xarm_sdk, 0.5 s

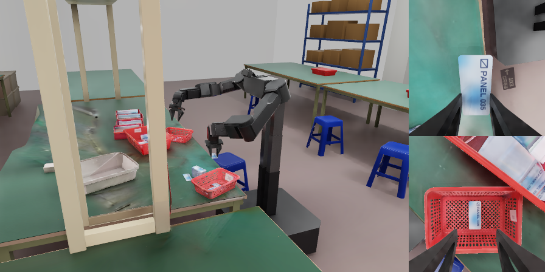R 456 -396 155, 26 27 -93, 74 -67 2, 49. L 349 101 60, -4 -5 -100, -99 15 3, 34. Camera 982 1690 807, -32 -88 -34, -94 34 0
right.set_servo_cartesian([455.7, -396.0, 154.7, 179.0, -22.0, 48.1])
right.set_gripper_position(418)
left.set_servo_cartesian([348.6, 101.0, 60.0, 178.4, -3.2, -98.8])
left.set_gripper_position(291)

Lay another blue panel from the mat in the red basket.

right.set_servo_cartesian([455.7, -395.9, 154.6, 179.0, -22.0, 48.2])
right.set_gripper_position(425)
left.set_servo_cartesian([369.6, 146.4, 113.6, 179.6, -4.5, -92.4])
left.set_gripper_position(206)
